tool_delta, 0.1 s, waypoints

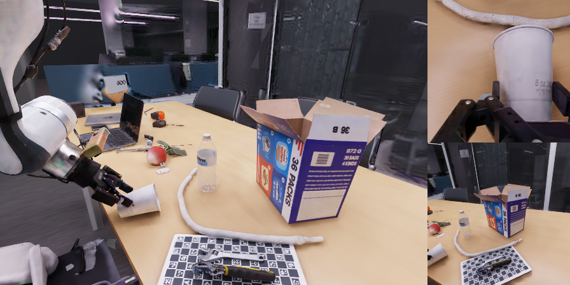R -242 394 544, 68 71 20, 29 -1 -96, 64. Camera 454, 0 38 92, 100 0 0

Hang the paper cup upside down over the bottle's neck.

R493498510500500502501
